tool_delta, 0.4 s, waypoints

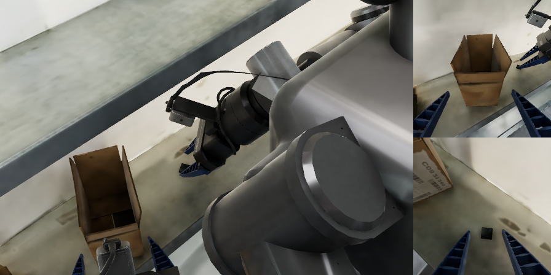R -36 758 569, -58 81 8, 13 0 99, 51. L -136 688 341, -27 27 92, 96 0 28, 100. Camera 788, 0 77 64, 100 0 0

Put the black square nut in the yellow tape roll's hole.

R487501518499500501499 L500500500500500500501
